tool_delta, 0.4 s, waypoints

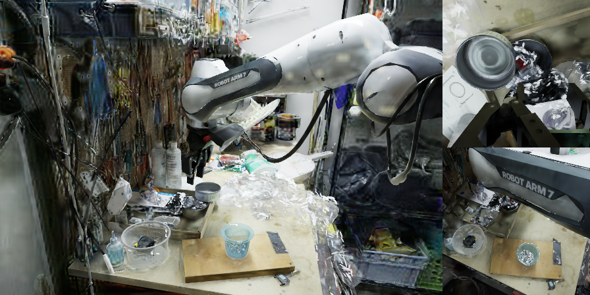R -71 375 824, -11 99 7, -45 1 -89, 51. Camera 506, 1 32 95, 100 -2 0

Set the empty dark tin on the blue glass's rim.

R490462504501503519499
